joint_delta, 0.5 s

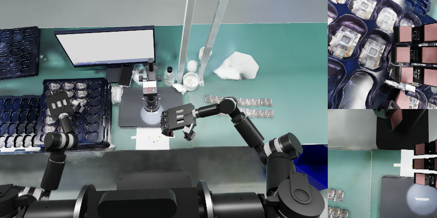R joints 147 -70 -141 -68 105 69 -62, 373 -166 222, -79 30 -54, 62 45 -65, 74, tips -31 89 163, -11 167 191, -17 191 168, -15 210 139. L joints 65 76 108 89 39 -52 134, 564 449 170, 66 -46 -60, -33 -89 32, 11, tips -18 -100 157, -30 -109 130, -41 -128 106, -40 -146 81. Camera 60 -48 1466, 34 -2 -94, -4 -100 1

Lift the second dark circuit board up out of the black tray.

Rt500500500i500500500m500500500r500500500 L495498492526478482532499t500500500i500500500m500500500r500500500
